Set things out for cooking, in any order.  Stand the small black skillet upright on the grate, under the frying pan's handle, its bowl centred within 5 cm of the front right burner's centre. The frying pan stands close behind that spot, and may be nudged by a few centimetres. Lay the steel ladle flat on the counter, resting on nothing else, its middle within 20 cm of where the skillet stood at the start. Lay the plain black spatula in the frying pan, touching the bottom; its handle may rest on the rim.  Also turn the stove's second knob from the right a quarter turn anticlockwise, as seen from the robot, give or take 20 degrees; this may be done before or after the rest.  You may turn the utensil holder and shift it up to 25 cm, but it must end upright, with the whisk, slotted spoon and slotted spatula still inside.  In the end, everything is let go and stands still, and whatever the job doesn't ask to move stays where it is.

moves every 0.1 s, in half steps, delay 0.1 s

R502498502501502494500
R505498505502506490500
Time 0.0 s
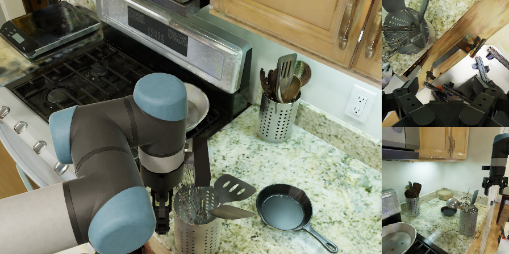C544 R485662356495600500505500400085

R514492512508514472486
R521488517512522460486
R530484524519530442471
R537480527524536430471
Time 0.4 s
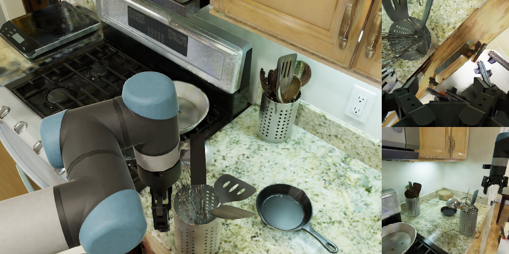C544 R487661357508600503499503400075

R543478528529540423466
R547476527532542418470
R548480525531540422474
R550486521531538428478
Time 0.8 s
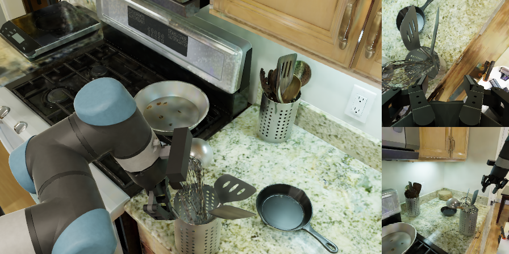C544 R493658361541591510485517403046

R553500518527532439488
R557514515524528448493
R559530513519520463500
R558544511512514474500
